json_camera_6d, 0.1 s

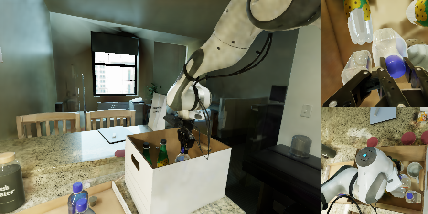R 118 214 769, -5 98 18, -34 -19 92, 30. Camera 549, 4 -98 -19
{"arm": {"position": [0.118, 0.214, 0.769], "rotation": [-0.939, 0.014, -0.343, -0.339, -0.185, 0.922], "gripper": 0.030}}

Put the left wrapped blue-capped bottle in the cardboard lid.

{"arm": {"position": [0.086, 0.150, 0.744], "rotation": [-0.941, 0.032, -0.336, -0.336, -0.188, 0.923], "gripper": 0.000}}
